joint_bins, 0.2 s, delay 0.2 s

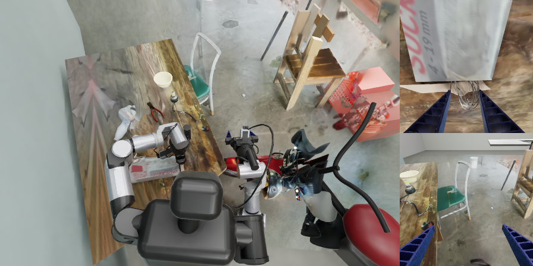R joints -24 -14 -8 -130 -17 70 -87, 534 -221 191, 96 14 -25, 15 -99 0, 103. L joints -95 47 -83 -86 96 77 -78, 412 88 28, -1 3 -100, 96 28 0, 45. Camera -119 -34 1185, 53 2 -85, 6 -100 2

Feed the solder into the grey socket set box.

128 128 128 128 128 128 128 255 128 128 128 127 128 128 127 141
